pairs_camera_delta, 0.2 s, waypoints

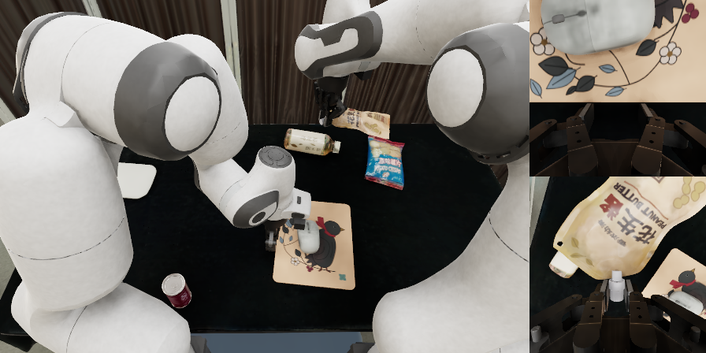R 168 -163 902, 0 64 77, 41 70 -58, 18. L 22 168 907, 0 64 77, -12 77 -63, 52. Camera 825, 0 -64 -77

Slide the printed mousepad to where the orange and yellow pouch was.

R: position x=+0 y=+0 z=+0 grip=-18 | L: position x=+26 y=+3 z=-1 rotation rx=-0.2 ry=-0.2 rz=-0.4 grip=+1
